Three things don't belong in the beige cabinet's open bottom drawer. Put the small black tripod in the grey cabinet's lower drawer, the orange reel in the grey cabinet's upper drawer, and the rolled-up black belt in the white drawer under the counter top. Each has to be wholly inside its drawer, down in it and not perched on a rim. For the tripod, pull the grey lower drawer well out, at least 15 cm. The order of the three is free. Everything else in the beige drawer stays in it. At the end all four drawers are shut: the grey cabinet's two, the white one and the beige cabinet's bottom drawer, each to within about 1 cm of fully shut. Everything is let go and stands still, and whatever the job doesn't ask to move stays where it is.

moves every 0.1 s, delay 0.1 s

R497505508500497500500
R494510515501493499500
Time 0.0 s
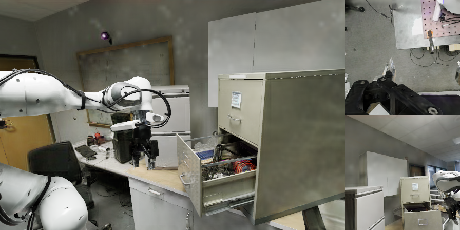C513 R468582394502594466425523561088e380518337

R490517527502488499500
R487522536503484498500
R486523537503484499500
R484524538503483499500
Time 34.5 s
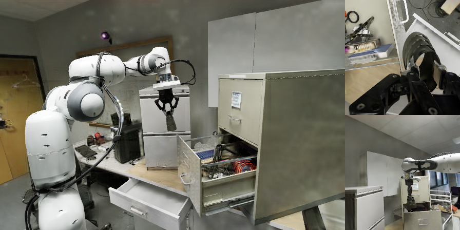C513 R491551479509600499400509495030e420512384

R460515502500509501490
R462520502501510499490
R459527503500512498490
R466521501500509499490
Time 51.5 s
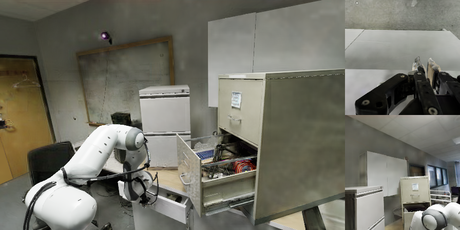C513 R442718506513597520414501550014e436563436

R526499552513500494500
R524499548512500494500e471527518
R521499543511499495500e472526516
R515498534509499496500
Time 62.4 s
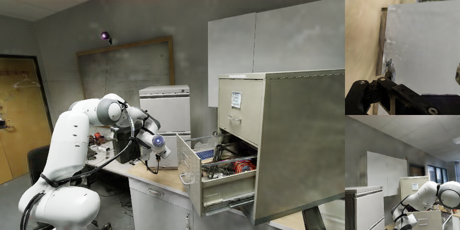C513 R466633541490558581494418557088e421527415

R517483512512510499500e498502503
R517485510511510499500e499502502
R517486509509510499500e499502502
R516488507508509499500e499502502
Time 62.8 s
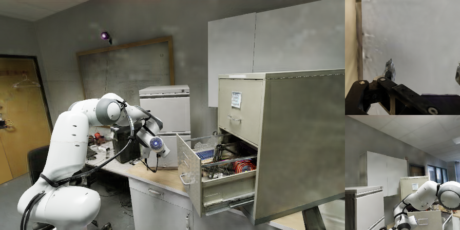C513 R468626546496547588499412547088e420527415

R516490505507508499500e499502502
R515493503506508499500e500502502
R514496502505507499500e500502502
R513499500503506499500e500501502
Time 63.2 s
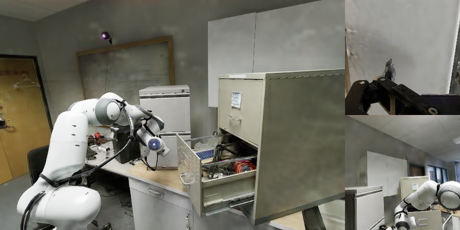C513 R470622549501540592502408540088e419527416

R511501498502505498500e500501502
R510503497501505498500e501501501
R509504496500504499500
R509506495500504499500
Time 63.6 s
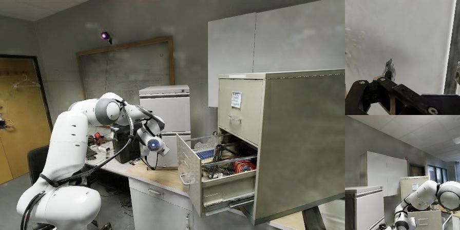C513 R471620550503537593502407537088e419527416

R509506495500504499500
R509506495500504499500
R508506495499503499500
R506505495
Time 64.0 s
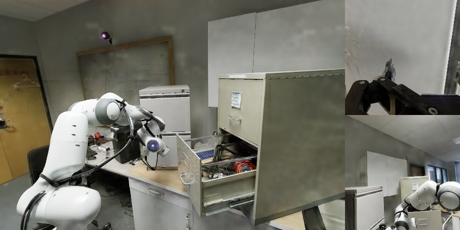C513 R472621550505537593503407537088e419528416

R505502496
R503500497
R501499498
hold
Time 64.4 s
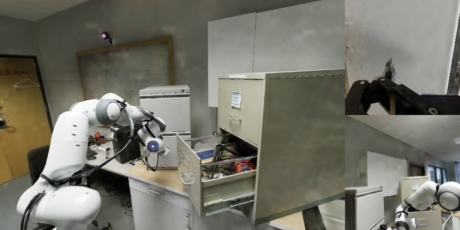C513 R474622549507538592503407537088e419528416

R498499499
R498498500
R498498500
R498498500
R499498499
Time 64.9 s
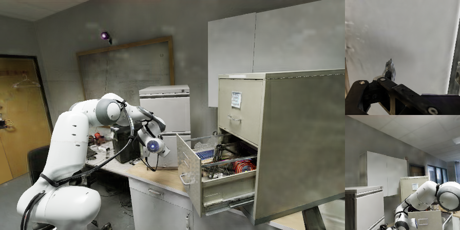C513 R473622549507538592503407538088e419528416

R500498499
R500498499
R500498499
hold
hold
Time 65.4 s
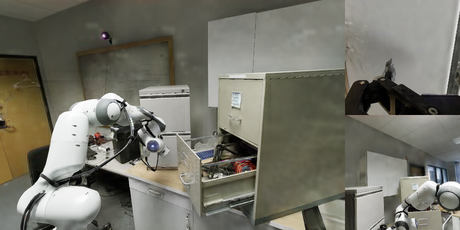C513 R474622549507538592503407538088e420528416

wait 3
R500501507
R501502515
R502503524
R504505531
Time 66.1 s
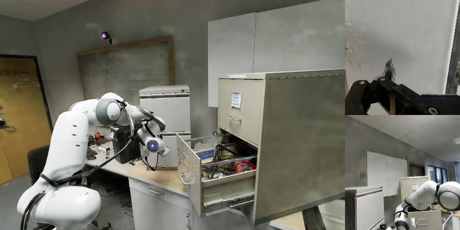C513 R473621550507537593502407537088e419528417

R505508529
R505511529
R505512527
R505511526499499501500
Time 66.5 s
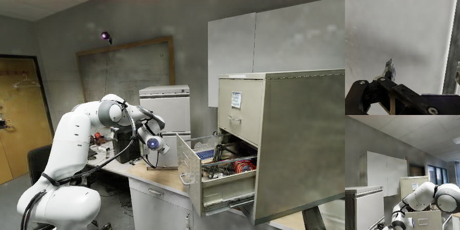C513 R473620556507537593502407537088e420531419

R505510521
R504510519
R504509518
R503508517
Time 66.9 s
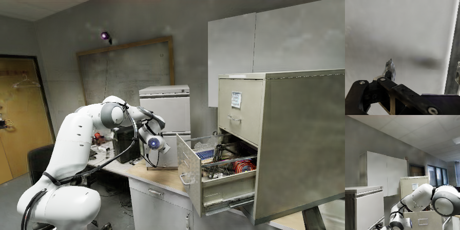C513 R474621560507536593502407536088e420533422

R503508517
R502509517
R502509517
R502509514
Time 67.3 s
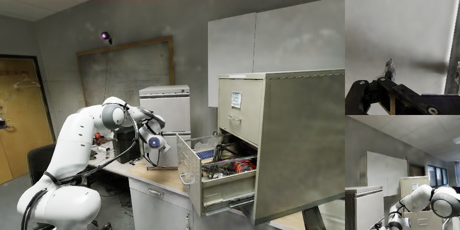C513 R474620562507536593502407536088e420535424

R502509512
R502509510
R501508509
R501508508
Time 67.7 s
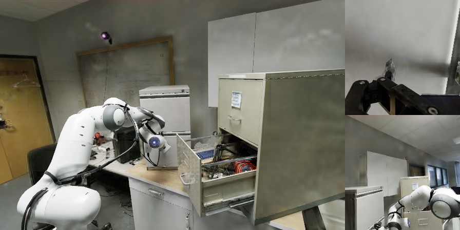C513 R475621564507536593502407536088e420536425

R501507508
R501506508
R501504507
R500502504
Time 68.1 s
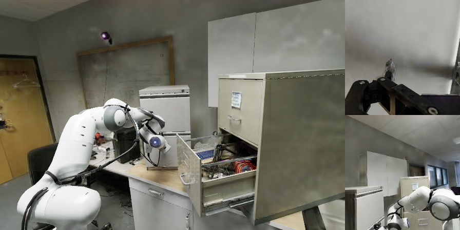C513 R475623565506537593502407537088e421538426

hold
hold
R500499498
R500499498
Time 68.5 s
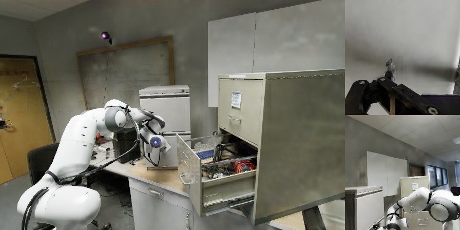C513 R475623566506537593502407537088e421539427

R500499498
R500499498
R500499498
R500499498
R500499498
R500499498
R500499498
R500499498
R499499498
R499499498
R499499498
R499499498
R499503498
R499507497
R498515496
R498521495499500500500
R498530494498500500500
R498541491497500500500
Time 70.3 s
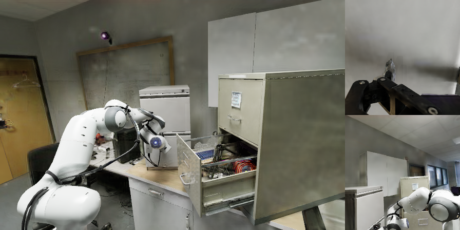C513 R475624566506538592502407538088e421539427

R498544479496500500500
R497548466496500500500
R496548451495500500500
R495547437493501500500
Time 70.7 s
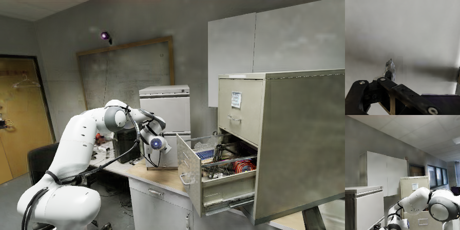C513 R475624565505536593502407536088e421538426

R496547442492501500500
R496547450492501500500
R496547447492501500500
R496547441492501500500
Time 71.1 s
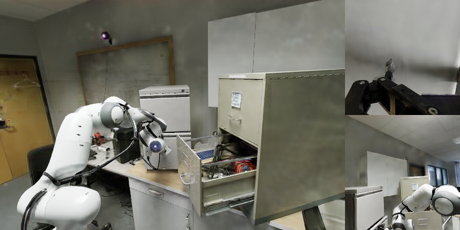C513 R474624556505536593502407536088e421532421

R496547448492501500500
R496548455492501500500
R496548450492502500500
R495547442492502500500
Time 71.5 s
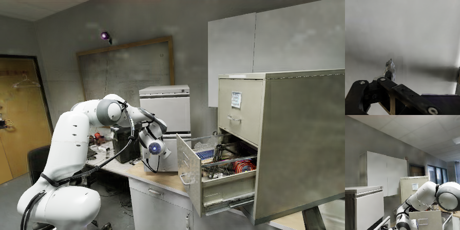C513 R474624548505536593502407536088e420528416

R496547448492501500500
R496548454492501500500
R496547449492501500500
R495547442492501500500
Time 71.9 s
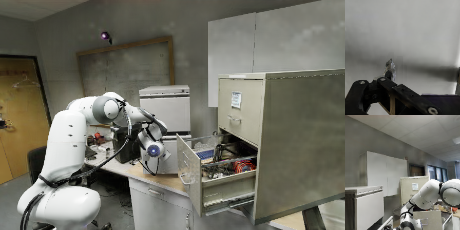C513 R474624540505537593502407536088e420524411

R496548448492501500500
R496548454492501500500
R496548449491501500500
R495548442491501500500
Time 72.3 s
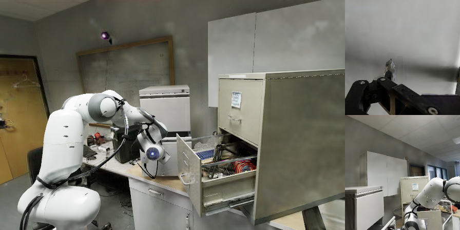C513 R473624532505536593503407536088e420521406

R496548447491501500500
R496548454491501500500
R496548448491501500500
R495548441491500499500
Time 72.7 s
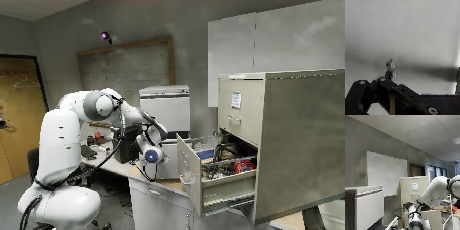C513 R473624525505536593503407536088e419518401

R496548447491500499500
R496545447490500499500
R496543450490500500500
R496540452490500500500
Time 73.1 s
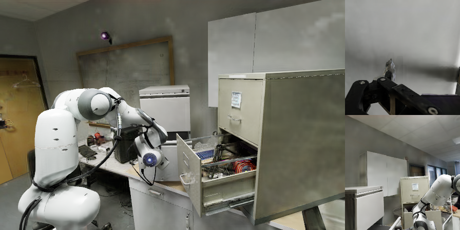C513 R472623517506536593503407536088e419516396

R496536453490500500500
R497523463491500499500
R497509472491500499500
R497503477492500499500
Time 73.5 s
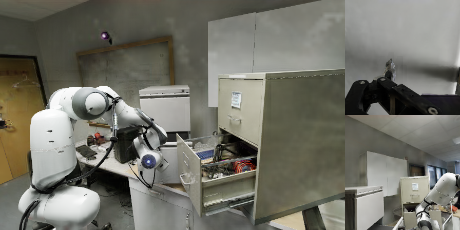C513 R472623510506538592503408538088e418514391

R497496480494500500500
R497495479496499500500
R497493477497498500500
R499485474496494500500
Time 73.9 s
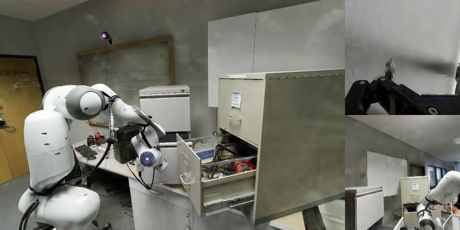C513 R471624504505544590502410544088e417512386

R502478472495490500500
R504457474493488500500
R505439478492488499500
R504424484493490499492
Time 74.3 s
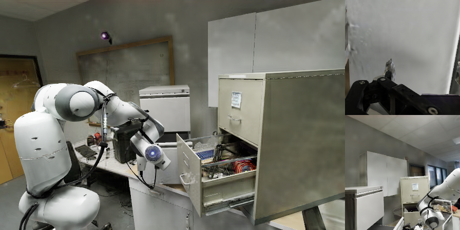C513 R470619496494551586496414551088e416510377

R503416489493491498492
R503414492494493498490
R504416494493493498500
R503418495493493499493
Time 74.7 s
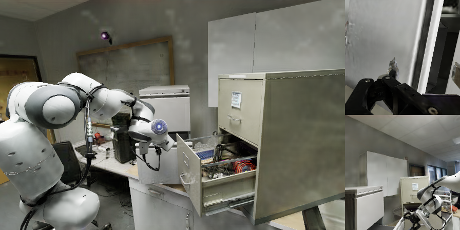C513 R471595492487559579488420558078e412509361

R503420496492492500500
R504422496491492500492
R505423497490492500500
R505428499490492500493
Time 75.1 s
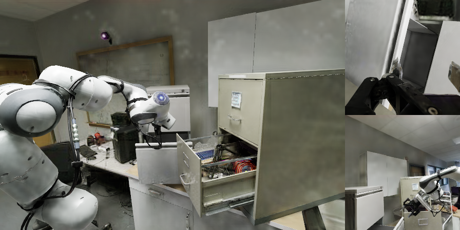C513 R471568489481566573480425563068e407509352

R506433501491493500500
R506447503492494500500
R506459505493495500500
R507478507494496500500
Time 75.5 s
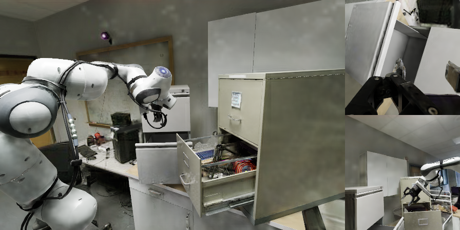C513 R471551487478570568476429566065e406510352

R507491509495498500500
R507499509496499501500
R505501509497499501500
R504501507497499501500
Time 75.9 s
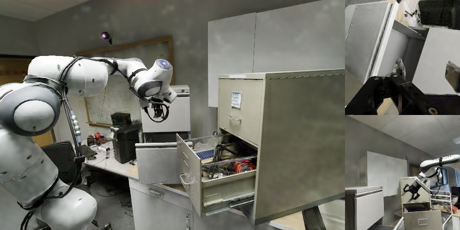C513 R471547487478572566475431567065e407509354

R504499507
R504499506
R503499505
R502499503
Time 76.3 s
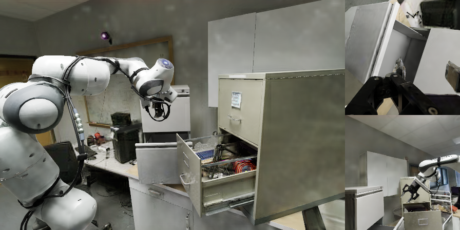C513 R472547488477573564475432569065e408509356

hold
hold
R498499499
R498500498
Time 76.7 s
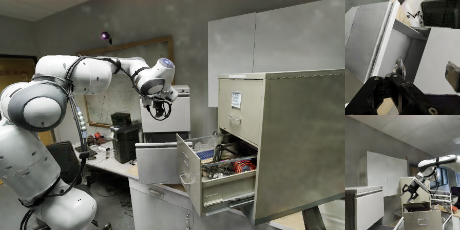C513 R473547489477574564475432569065e408509358

R498500498
R498500498
R498500498
R498500498
R498500498
R498500498
R498500498
R498501499
R498501499
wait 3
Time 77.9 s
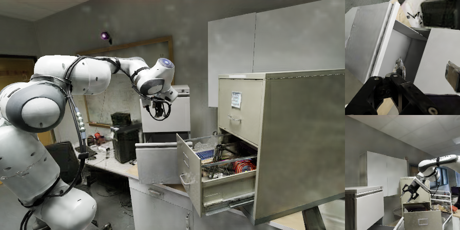C513 R472547489476574564475432569065e408509357

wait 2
R511505503500500497500e502500506
R539519506497501488500e507499521
R580539510492501476500e516499541
R622562511486500465500e530502563
R601552512487499472500e530503557
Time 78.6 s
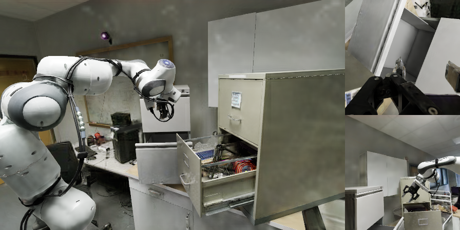C513 R483552488487578561468438572065e409509361

R620561511484495469500e544509566
R636566506481491465500e556517568
R609549504485491472500e547516554
R615557501483489472500e556524553
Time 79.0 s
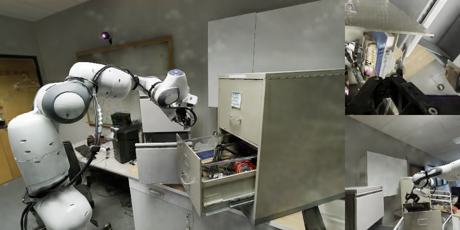C513 R516571487513587548451463579065e419510375

R613558497483486473500e560529546
R608556494483485474500e561532540
R586546497487487481500e552529530
R555527503492491488500e536521520
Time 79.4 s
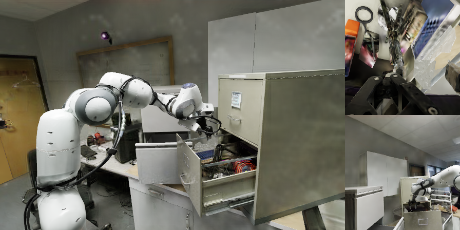C513 R546588482531588535438491578065e432516387

R530510508496494493500
R515498509498495496500
R509495508498496497500
R508496505498496497500
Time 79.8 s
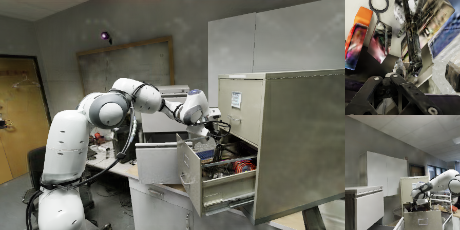C513 R555593482534588533434497575065e439520390

R508500503498497498500
R507502503498498499500
R505503502
R503503502
